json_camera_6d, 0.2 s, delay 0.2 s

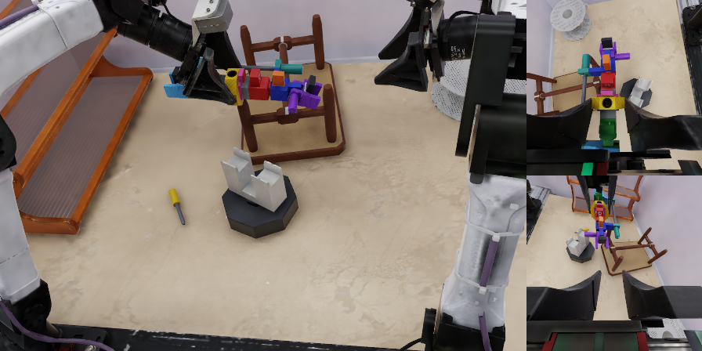R 183 -170 735, -88 -1 47, 24 -88 42, 42. L -48 -154 795, 90 35 27, -17 84 -52, 60. Camera 701, -16 -67 -73
{"right": {"position": [0.183, -0.170, 0.735], "rotation": [-0.410, -0.478, -0.777, 0.235, -0.878, 0.416], "gripper": 0.042}, "left": {"position": [-0.048, -0.154, 0.795], "rotation": [0.409, -0.421, -0.810, -0.172, 0.836, -0.521], "gripper": 0.060}}

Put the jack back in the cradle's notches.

{"right": {"position": [0.183, -0.170, 0.735], "rotation": [-0.410, -0.478, -0.777, 0.235, -0.878, 0.416], "gripper": 0.042}, "left": {"position": [-0.037, -0.081, 0.775], "rotation": [0.323, -0.378, -0.868, -0.522, 0.694, -0.496], "gripper": 0.045}}
